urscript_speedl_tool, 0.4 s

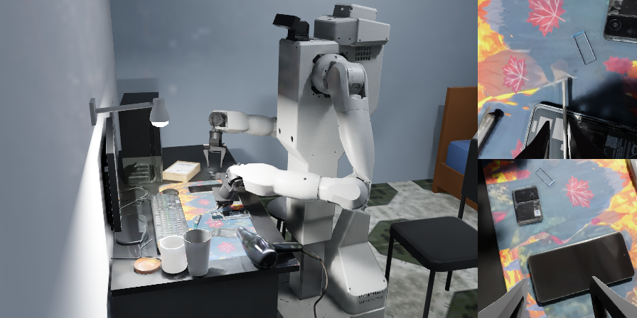R -109 755 1990, -2 87 -50, -100 0 4, 55. L -80 840 1735, -33 83 44, 91 16 37, 16. Camera 879, 0 34 94, 100 0 0

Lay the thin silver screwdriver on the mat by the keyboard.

speedl(in_tool([0.000, 0.000, 0.000, 0.00, 0.00, 0.00]), a=5) # right
rq_move(96) # right
speedl(in_tool([-0.006, 0.003, 0.008, 0.00, 0.00, 0.00]), a=5) # left
rq_move(207) # left
